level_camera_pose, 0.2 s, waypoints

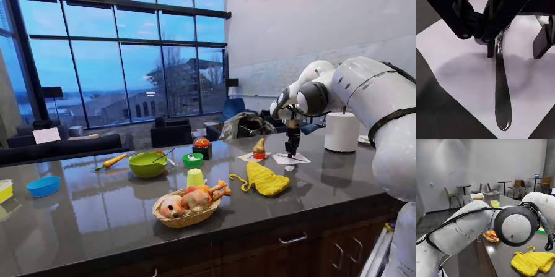R 451 407 1073, -1 100 1, 71 0 71, 50. Camera 424, -1 26 97, 100 6 0
R613602518499600501571500571050

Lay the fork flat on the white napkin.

R613602517500600501571499571050
